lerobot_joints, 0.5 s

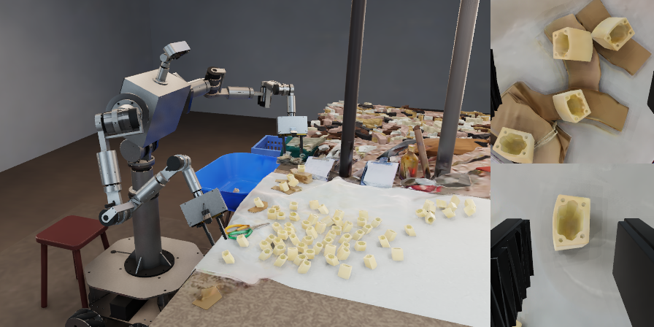R joints 126 -77 -71 -120 -2 104 74, 410 -418 78, 53 -22 -82, -80 -44 -40, 39. L joints -1 26 -30 -98 -89 71 10, 482 317 179, 17 -36 -92, -90 -43 1, 72. Camera 967 -1676 858, -32 88 -34, 94 34 0
{"right_j1.pos": 126.0, "right_j2.pos": -77.2, "right_j3.pos": -70.9, "right_j4.pos": -120.1, "right_j5.pos": -1.5, "right_j6.pos": 103.8, "right_j7.pos": 73.7, "right_grip.pos": 54, "left_j1.pos": -0.7, "left_j2.pos": 26.3, "left_j3.pos": -30.4, "left_j4.pos": -97.8, "left_j5.pos": -89.4, "left_j6.pos": 70.7, "left_j7.pos": 9.6, "left_grip.pos": 100}

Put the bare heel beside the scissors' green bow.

{"right_j1.pos": 126.5, "right_j2.pos": -78.1, "right_j3.pos": -71.8, "right_j4.pos": -116.9, "right_j5.pos": -4.1, "right_j6.pos": 101.6, "right_j7.pos": 75.9, "right_grip.pos": 56, "left_j1.pos": -0.2, "left_j2.pos": 25.8, "left_j3.pos": -30.6, "left_j4.pos": -97.7, "left_j5.pos": -89.6, "left_j6.pos": 69.9, "left_j7.pos": 10.4, "left_grip.pos": 100}
